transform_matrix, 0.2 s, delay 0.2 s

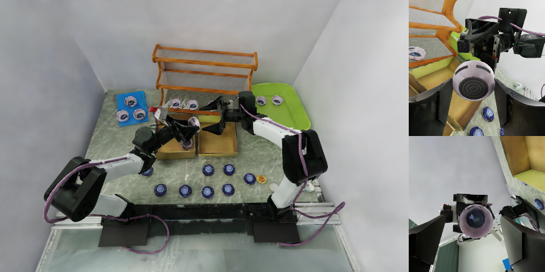R 350 -16 222, 21 94 -26, -45 -14 -88, 87. L 309 35 233, 61 -78 15, -74 -48 48, 64. Camera -129 6 854, 53 -3 -85, -2 -100 2
right matrix: 0.866 -0.452 0.213 0.350 -0.304 -0.139 0.942 -0.016 -0.396 -0.881 -0.258 0.222; gripper: 0.087
left matrix: 0.299 -0.736 0.607 0.309 0.402 -0.480 -0.780 0.035 0.866 0.477 0.152 0.233; gripper: 0.064

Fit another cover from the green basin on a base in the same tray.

right matrix: 0.968 -0.131 0.213 0.385 -0.249 -0.462 0.851 -0.142 -0.013 -0.877 -0.480 0.200; gripper: 0.088
left matrix: 0.495 -0.633 0.595 0.209 0.062 -0.657 -0.751 0.062 0.867 0.409 -0.286 0.178; gripper: 0.050
